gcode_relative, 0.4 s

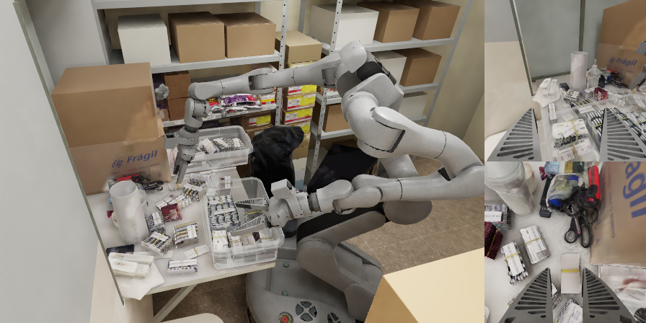R 659 -78 75, 30 11 -95, 50 -86 6, 58. L 342 270 198, 93 3 -36, 3 -100 0, 119. Camera 219 1010 932, 11 -82 -56, -99 -14 0

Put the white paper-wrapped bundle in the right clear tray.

T1 G91 G1 X5.2 Y-6.1 Z-4.0 A-0.3 B0.2 C-0.8 S59.5
T2 G91 G1 X0.0 Y0.0 Z0.0 A0.0 B0.0 C0.0 S118.8
